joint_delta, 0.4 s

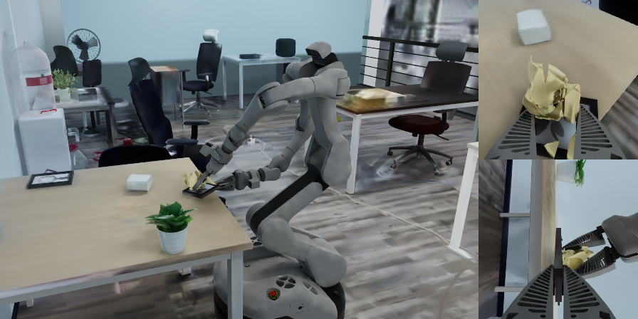R joints -104 -14 -16 -88 -83 -6 -38, 292 -139 7, 98 21 0, 0 0 100, 15. L joints -21 16 128 -101 -119 4 35, 380 -129 33, 45 -39 -80, -65 -76 1, 80. Base. Camera 832 1706 846, -32 -88 -34, -94 34 0

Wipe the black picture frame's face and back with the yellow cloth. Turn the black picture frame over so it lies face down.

R500500500500500500500485 L509513485534513535479497 B500500500
